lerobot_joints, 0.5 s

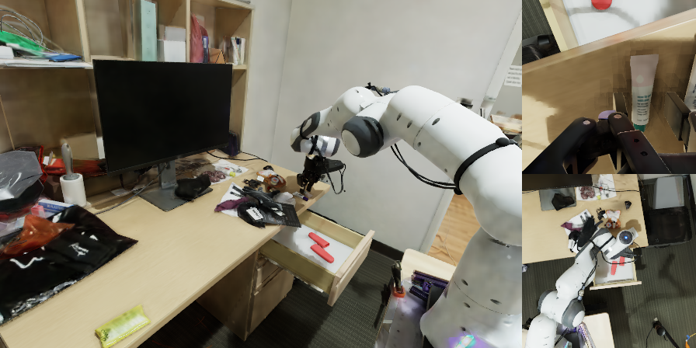R joints -24 72 -29 -63 41 132 -39, 522 578 21, 4 10 -99, -94 34 0, 37. Camera -580 163 603, 78 47 -42, 55 -83 11
{"j1.pos": -24.1, "j2.pos": 71.7, "j3.pos": -29.4, "j4.pos": -62.8, "j5.pos": 40.8, "j6.pos": 132.2, "j7.pos": -39.2, "grip.pos": 42}

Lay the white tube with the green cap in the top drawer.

{"j1.pos": -26.2, "j2.pos": 73.7, "j3.pos": -27.6, "j4.pos": -59.3, "j5.pos": 40.9, "j6.pos": 133.0, "j7.pos": -39.7, "grip.pos": 0}
